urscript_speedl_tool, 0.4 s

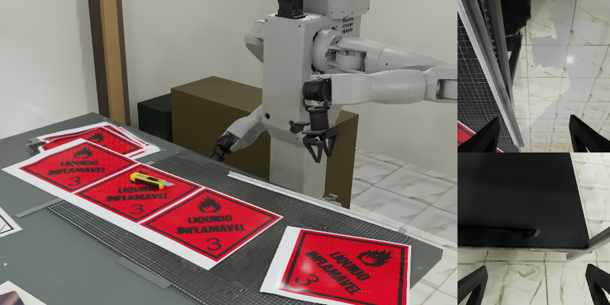R -136 1079 2146, -61 62 -50, -71 -16 68, 90. L 294 724 1623, 15 98 -14, 68 0 73, 62. Base. Head 0 29. Camera 851, 0 40 92, 100 0 0

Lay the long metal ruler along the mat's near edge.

speedl(in_tool([0.000, 0.000, 0.000, 0.00, 0.00, 0.00]), a=5) # right
rq_move(2) # right
speedl(in_tool([0.000, 0.000, 0.000, 0.00, 0.00, 0.00]), a=5) # left
rq_move(81) # left
set_base([0.048, -0.013, -0.006])
set_head([0.00, 0.00])
